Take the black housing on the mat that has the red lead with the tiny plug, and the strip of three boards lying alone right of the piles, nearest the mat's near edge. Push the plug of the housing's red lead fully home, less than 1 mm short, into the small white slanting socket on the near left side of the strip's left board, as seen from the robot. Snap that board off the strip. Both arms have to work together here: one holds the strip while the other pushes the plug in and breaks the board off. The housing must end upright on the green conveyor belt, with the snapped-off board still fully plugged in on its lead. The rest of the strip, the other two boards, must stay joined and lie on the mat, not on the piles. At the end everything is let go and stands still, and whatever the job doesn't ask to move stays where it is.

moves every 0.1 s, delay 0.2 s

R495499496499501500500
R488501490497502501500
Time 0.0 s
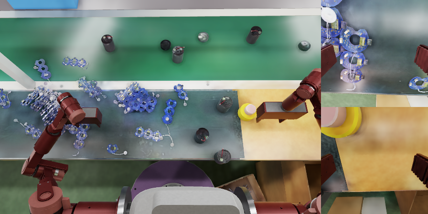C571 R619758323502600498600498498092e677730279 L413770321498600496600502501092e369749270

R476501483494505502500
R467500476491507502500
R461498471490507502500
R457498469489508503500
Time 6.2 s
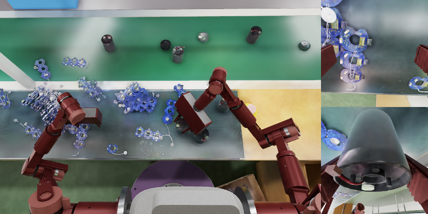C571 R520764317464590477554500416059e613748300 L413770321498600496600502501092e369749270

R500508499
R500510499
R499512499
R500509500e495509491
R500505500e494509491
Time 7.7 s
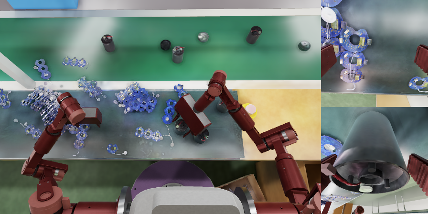C571 R520767317463590476554500416081e611750298 L413770321498600496600502501092e369749270

R485470500500509501495
R471481498500516501495
R461494496500521502500
R454502494500525502500
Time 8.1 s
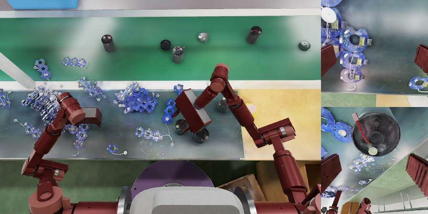C571 R515755317460590481542499409077e604748300 L413770321498600496600502501092e369749270

R452511493500525502500e463519474
R452516494500524503500e460523466
R455523494499523503500
R458529494500521502500
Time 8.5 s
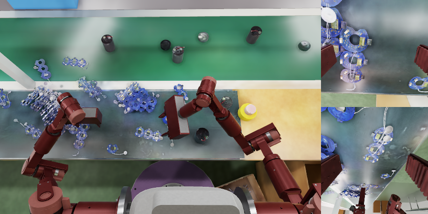C571 R494759315453588499503500400077e592754292 L413770321498600496600502501092e369749270

R470523495500514501500e473518463
R480515497500508501500e474515464
R490507497499505501500
R498502498
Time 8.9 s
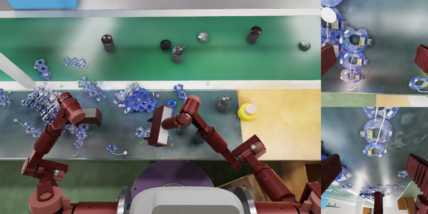C571 R481768314452587510480500402077e582760280 L413770321498600496600502501092e369749270

hold
hold
R500506501501500501490
R501513501501500501490
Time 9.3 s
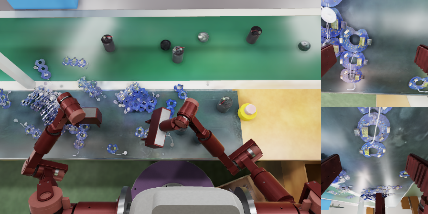C571 R480769313452587510479500402077e580762275 L413770321498600496600502501092e369749270

R502520500e497512476
R502523501e495513470
R501517500
R501510499
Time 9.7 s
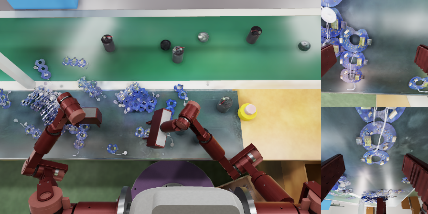C571 R481776314451586511479501402068e580765270 L413770321498600496600502501092e369749270

R501504500
Re496502493
Re495501493
hold
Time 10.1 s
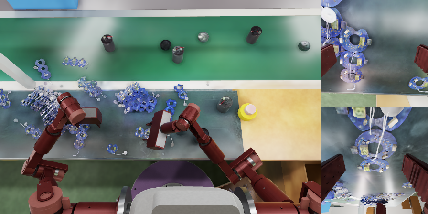C571 R481778315451586512478501402068e580767266 L413770321498600496600502501092e369749270

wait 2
R499503499
R499505498
R500506498501500500500
R500506498e496503488
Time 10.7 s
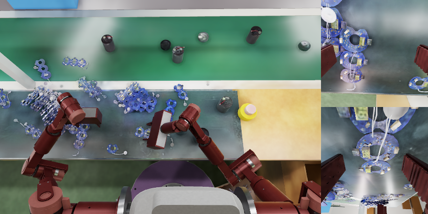C571 R480779314451586511478501402068e579767264 L413770321498600496600502501092e369749270

R500504499e495502490
hold
hold
hold
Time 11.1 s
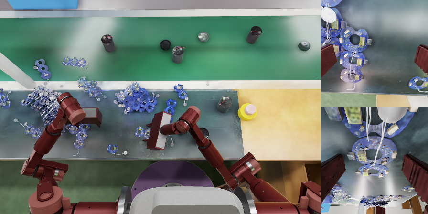C571 R480780313450586512479501402068e579768262 L413770321498600496600502501092e369749270

R500501500500500500460
R501501500500500500460
R501500500500500499460
R500500500500500500460
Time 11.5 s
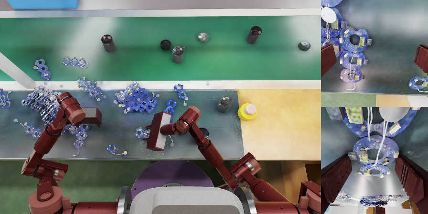C571 R480780313450586512479501402052e578768262 L413770321498600496600502501092e369749270

R500500500500500500460
R500495500
R500490500
R499476501500499500490 L507494500500501500500e488485506
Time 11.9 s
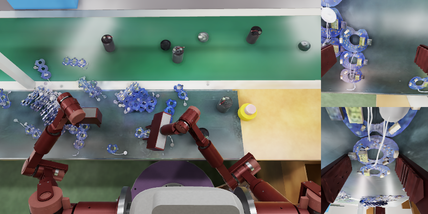C571 R480780313451586512478501402052e577767263 L413770321498600496600502501092e368748270

R497462502500498500490 L514489500501503499500e487480513
R498454508500496500490 L526477501503506499500
R500450514500495501490e481475530 L539469501503508499500
R512459525500494501490 L550471502502510499500e521479544
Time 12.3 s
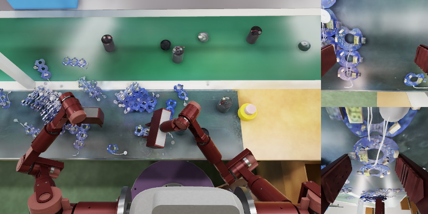C571 R480767315451587510482501402052e574762269 L419765321498600497600502497092e368743276

R524470533500493500490 L555474502502511499500e521473545
R540484534500494500490 L557479503501512499500
R550494531500494500490e541496530 L561485503500513500500
R556502526499495500490e549500525 L562486502501513500500e537473539
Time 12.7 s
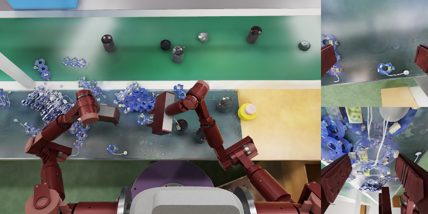C571 R490752327449586505492502400052e576755282 L442754322500600500598500480092e379736293

R560504522500496500490 L562486502501513500500e533466537
R561506513500498500490 L561488502500512500500
R561507505499498500490 L562489501500512500500
R556509500 L562495500500512500460e544474522
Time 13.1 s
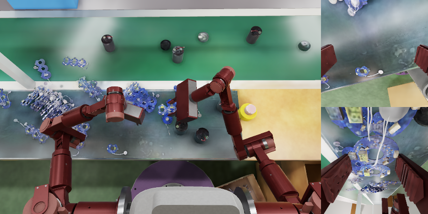C571 R515754336449586502499501400052e593756289 L469749322499600500593501463092e397726308

R551509497e545508493 L563500499500512500460e542473518
R538510493e540507492 L562502499501512500470
R528512491 L563504498501512500484
R515509492 L559505498500512500494
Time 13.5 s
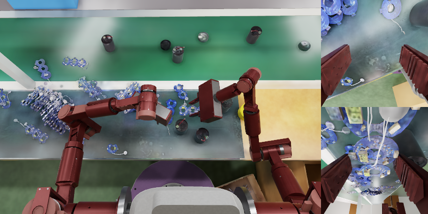C571 R537758335449586500500500400052e608760286 L496749322499600500584500446046e418717316

R507506495 L556504497500511500500
R502503497e512499501 L540503498500507500500
Re512496504 L525502498500505500500
L512501499e506490502
